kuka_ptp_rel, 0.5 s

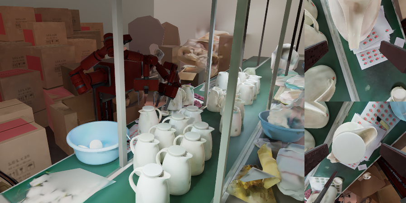R joints 34 102 -22 -73 132 76 128, 290 -71 258, -1 0 -100, -82 -58 1, 94. L joints -139 -97 142 -105 -60 110 22, 330 56 194, -13 -40 -91, -95 32 0, 94. Camera 1133 -1244 794, -53 78 -34, 83 56 0

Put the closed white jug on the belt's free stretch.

R: PTP_REL {A1 4.21, A2 -14.76, A3 -1.72, A4 -14.23, A5 -1.06, A6 -0.94, A7 -2.24}
R: GRIP(93.9)
L: PTP_REL {A1 -10.27, A2 -11.42, A3 4.92, A4 10.00, A5 -2.54, A6 -1.97, A7 -7.37}
L: GRIP(93.7)
